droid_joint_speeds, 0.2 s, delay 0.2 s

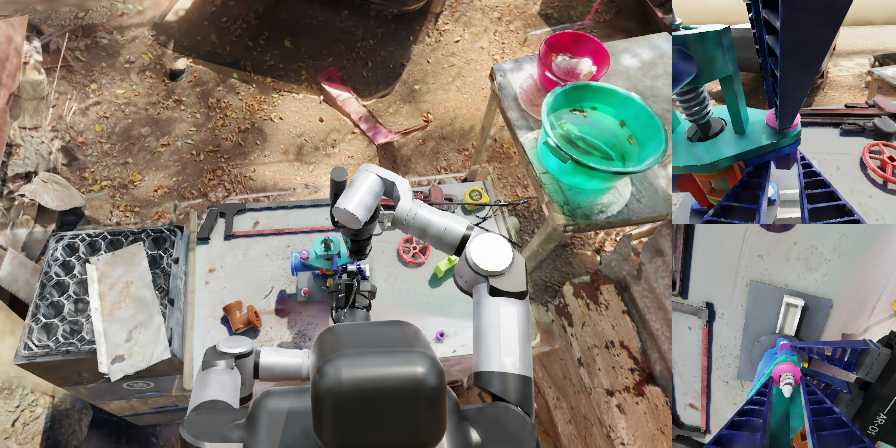R joints -97 -34 72 -69 -92 86 44, 439 -32 186, 2 -1 -100, -97 -24 -2, 26. L joints -45 16 -82 -99 -43 90 -5, 430 -32 138, 98 -7 -18, -7 -100 0, 25. Camera 18 17 1204, 44 -1 -90, -6 -100 -2

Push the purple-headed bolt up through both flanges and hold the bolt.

[0.00, 0.00, 0.00, 0.01, 0.00, 0.01, 0.00, 0.85, 0.00, 0.00, 0.00, 0.00, 0.00, 0.00, 0.00, 0.91]
